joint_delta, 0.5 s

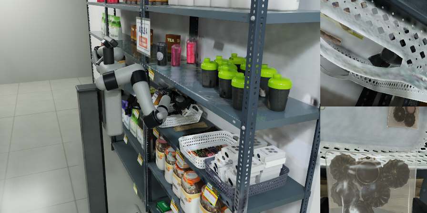R joints -14 38 -42 -133 -49 41 -62, 460 -4 119, 45 38 -81, 85 11 52, 53. L joints -40 89 -119 -141 -118 49 -40, 237 172 116, 78 -3 -63, -30 86 -41, 89. Camera -354 -1634 815, 35 87 -34, 93 -37 0

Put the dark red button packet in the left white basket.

R439360418607432582484480
